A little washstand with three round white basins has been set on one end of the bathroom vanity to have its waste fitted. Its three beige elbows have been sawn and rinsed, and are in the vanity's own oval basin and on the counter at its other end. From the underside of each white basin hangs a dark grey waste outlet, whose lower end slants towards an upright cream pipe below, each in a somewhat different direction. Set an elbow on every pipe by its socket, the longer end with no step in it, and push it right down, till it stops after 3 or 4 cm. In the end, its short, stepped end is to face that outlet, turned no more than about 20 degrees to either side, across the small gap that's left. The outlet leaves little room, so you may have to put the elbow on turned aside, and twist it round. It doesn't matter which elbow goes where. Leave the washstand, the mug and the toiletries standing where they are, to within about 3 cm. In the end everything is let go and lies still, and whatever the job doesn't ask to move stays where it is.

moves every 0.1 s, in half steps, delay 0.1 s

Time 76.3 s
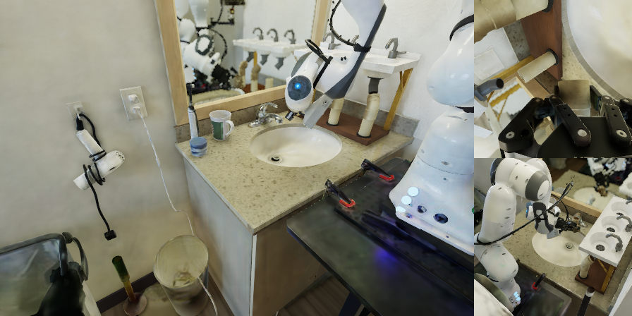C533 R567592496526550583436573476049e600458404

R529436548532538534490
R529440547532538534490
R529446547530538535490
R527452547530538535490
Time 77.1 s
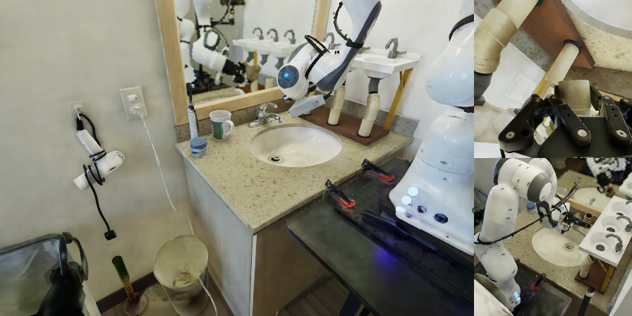C533 R574583510540544581413545519049e601460407

R524464542531538532490
R517470530525528522490
R515472526525526522490
R516472522524526520490
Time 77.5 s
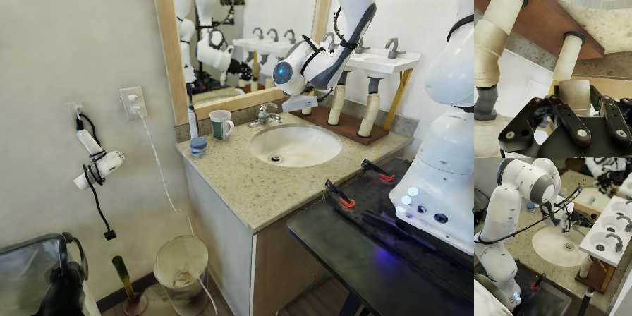C533 R576581515546543578411529536049e601462410

R515470520524524520490
R515470520523524518490
R514470518523524518490
R515472515523524518490
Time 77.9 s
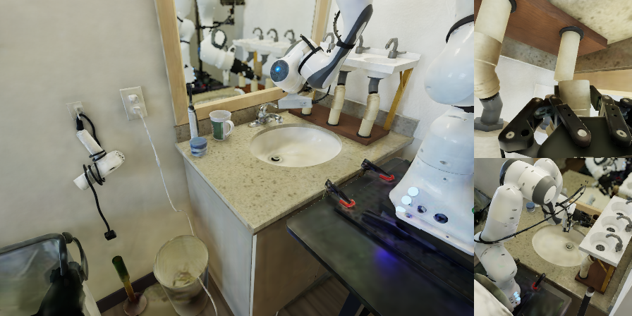C533 R578580518549543576413515548049e601463411

R513472514522524517490
R512472512522522517490
R510474509519516509490
R508474503515512505490
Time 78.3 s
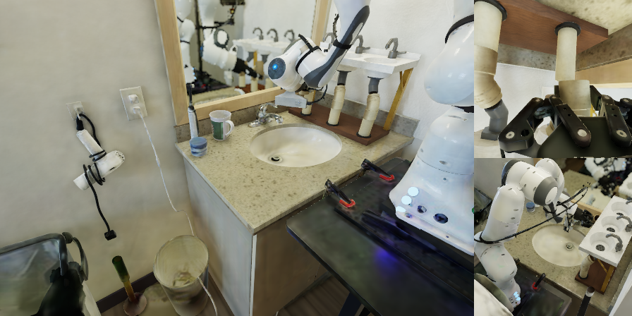C533 R579580520552543574417505556049e601464413

R506474499511508500490
R506474498510506498490
R506472498509504496490
R506472498509504496490
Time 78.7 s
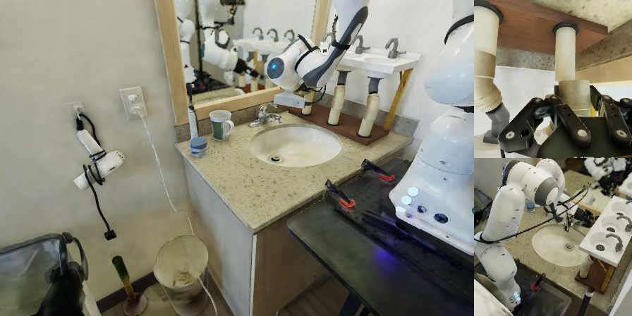C533 R579580521553543573419502558049e601465413

R503476497507502497490
R500480496506502498490
R498484496
R498488496
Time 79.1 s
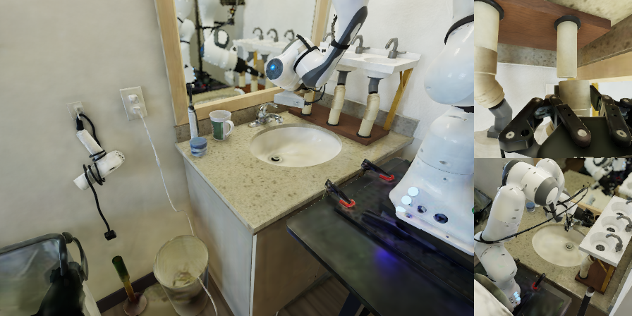C533 R580578521555540573420501560049e601464413

R499492498
R503494497
R505498496
R505500496
